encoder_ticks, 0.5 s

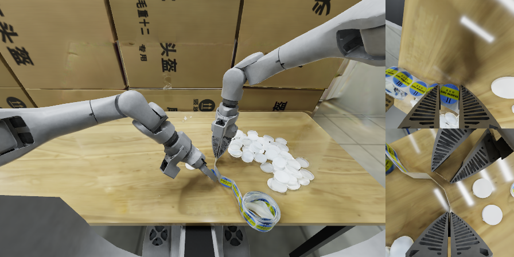R joints 22 -22 -136 -77 22 24 56, 236 -90 45, -13 9 -99, 45 89 2, 1. L joints 28 50 73 -115 85 -58 -10, 138 -50 35, 3 -58 -81, 79 52 -34, 44. Base. Camera -235 23 564, 79 0 -62, 0 -100 1
2293,1795,496,1175,2302,2325,2684,1,2366,2620,2875,734,3016,1386,1940,44,0,0,2048

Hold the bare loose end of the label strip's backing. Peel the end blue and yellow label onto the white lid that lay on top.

2293,1795,496,1175,2302,2325,2684,0,2360,2653,2883,708,3010,1392,1947,40,0,0,2048
